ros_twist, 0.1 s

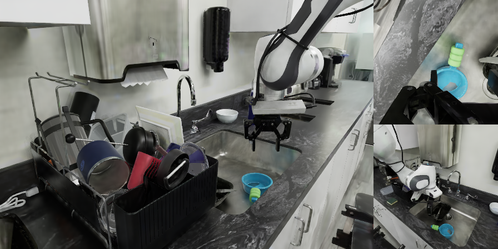R 449 -164 93, -4 -2 -100, 88 47 -5, 70. Camera 247 567 435, 54 -77 -34, -82 -57 -1

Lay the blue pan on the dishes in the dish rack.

twist: {linear: {x: 0.039, y: -0.021, z: -0.133}, angular: {x: 0.03, y: -0.10, z: -0.51}}
gripper: {position: 0.070}
